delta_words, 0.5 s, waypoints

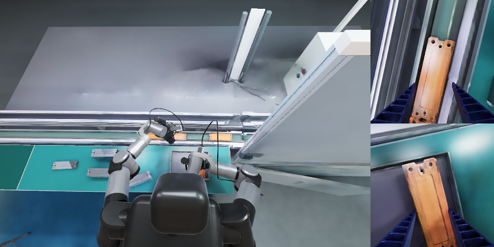R 80 1170 253, 17 95 26, 97 -11 -23, 56. L -102 1183 461, 36 91 19, 22 12 -97, 64. Camera 1222, -2 90 43, 100 2 0

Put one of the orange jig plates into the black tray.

R right 3 up 1 away 1 tipaway 0 close 40 L down 2 tipaway 0 close 1
